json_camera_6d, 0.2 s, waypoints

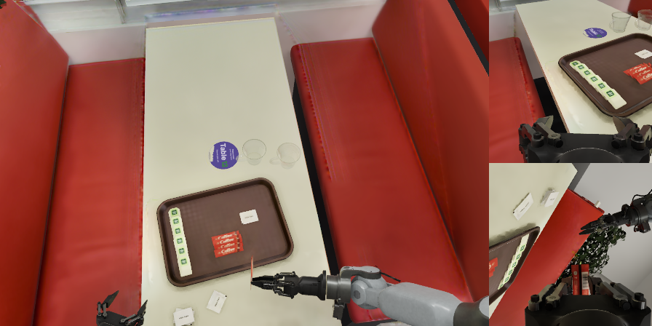R 30 325 1112, -99 -4 15, -15 11 -98, 24. L -319 380 1151, 24 -38 89, 96 24 -15, 89. Camera 1308, -1 -50 -87
{"right": {"position": [0.030, 0.325, 1.112], "rotation": [-0.022, 0.994, 0.112, -0.154, 0.107, -0.982], "gripper": 0.024}, "left": {"position": [-0.319, 0.380, 1.151], "rotation": [0.161, -0.890, -0.426, 0.958, 0.245, -0.149], "gripper": 0.089}}

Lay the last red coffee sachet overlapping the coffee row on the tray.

{"right": {"position": [0.022, 0.314, 1.107], "rotation": [-0.103, 0.986, 0.134, -0.034, 0.131, -0.991], "gripper": 0.000}, "left": {"position": [-0.319, 0.380, 1.151], "rotation": [0.161, -0.890, -0.426, 0.958, 0.245, -0.149], "gripper": 0.089}}
